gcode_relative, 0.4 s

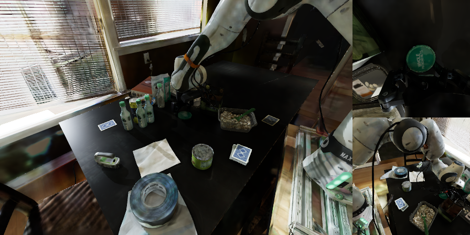R 645 -131 -1, 0 0 -100, 34 94 0, 88. Camera 228 499 523, 48 -65 -59, -81 -58 -3

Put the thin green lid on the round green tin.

G91 G1 X0.0 Y0.4 Z-0.1
